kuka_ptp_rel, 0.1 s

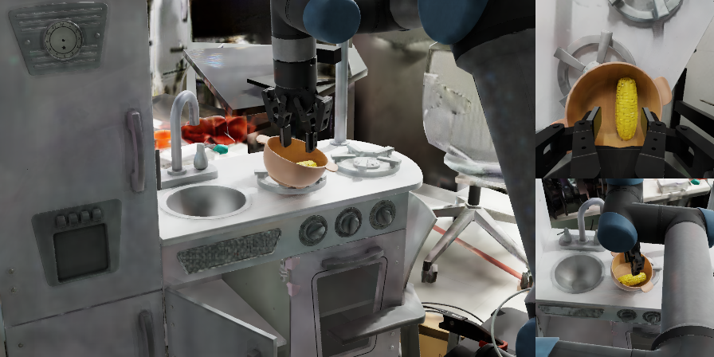R joints -202 -58 71 -106 -94 62, 711 -158 367, 1 -9 -100, -99 -11 0, 44. Camera -196 916 835, 63 -69 -36, -74 -67 0

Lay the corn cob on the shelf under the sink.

PTP_REL {A1 -0.02, A2 0.29, A3 0.45, A4 -0.74, A5 0.00, A6 -0.02}
